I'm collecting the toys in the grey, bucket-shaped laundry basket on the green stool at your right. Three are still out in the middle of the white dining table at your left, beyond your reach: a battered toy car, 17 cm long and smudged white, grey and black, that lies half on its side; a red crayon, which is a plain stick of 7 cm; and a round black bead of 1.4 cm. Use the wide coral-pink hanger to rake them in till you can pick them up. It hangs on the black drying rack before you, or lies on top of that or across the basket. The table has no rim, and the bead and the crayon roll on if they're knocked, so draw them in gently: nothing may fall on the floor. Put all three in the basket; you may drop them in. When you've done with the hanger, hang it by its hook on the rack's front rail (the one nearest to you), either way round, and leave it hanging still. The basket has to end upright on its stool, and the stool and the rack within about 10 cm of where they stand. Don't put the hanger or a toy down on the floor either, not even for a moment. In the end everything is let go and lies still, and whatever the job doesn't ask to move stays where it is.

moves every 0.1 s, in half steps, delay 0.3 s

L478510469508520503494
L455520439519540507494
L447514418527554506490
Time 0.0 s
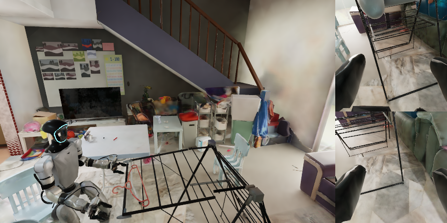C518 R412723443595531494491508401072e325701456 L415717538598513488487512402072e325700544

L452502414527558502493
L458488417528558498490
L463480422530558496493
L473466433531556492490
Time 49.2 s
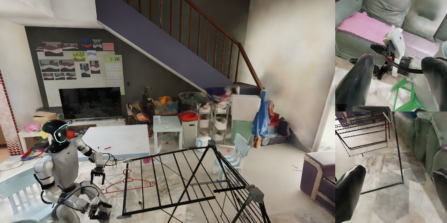C518 R412723443595531494491508401072e325701457 L390692470525528407413465466051e352691543

L518532651505452507495
L515530653507450507500
L507526656509450507495
L503522657511450507500
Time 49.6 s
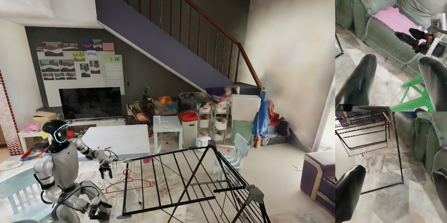C518 R412723443595531494491508401072e325701457 L395702496548535419430460441045e339693556

L493518660513450504500
L487516661515450504500
L478512662515450504500
L472508663515450506500
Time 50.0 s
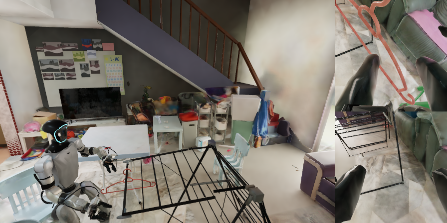C518 R412723443595531494491508401072e325701457 L395709524567545440455460420040e324690564

L460506665517450506500
L454502664517450506500
L441500661517450508500
L433498658517448508500
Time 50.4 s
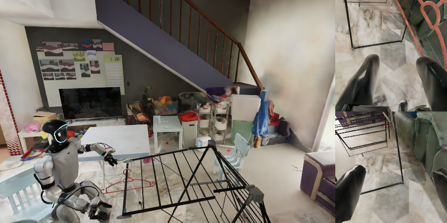C518 R412723443595531494491508401072e325701457 L391713548577552464480466408040e313687566

L422496654517448508500
L414494653517448510500
L403494650517448510500
L395494645518446512500
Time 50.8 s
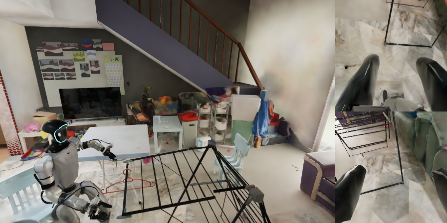C518 R412723443595531494491508401072e325701457 L380715578581559496514475404040e303682566

L381496637518444512500
L375496632518444514500
L363498623516444514500
L357498618516444516500
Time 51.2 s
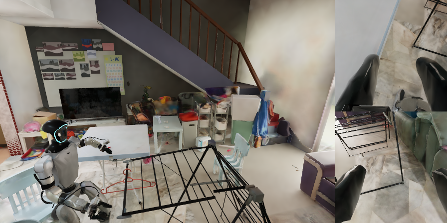C518 R412723443595531494491508401072e325701457 L367715599575562521540482410040e297679564

L397514605514456514500
L442530597512470511500
L474522564507484509500
L476510533505492507500
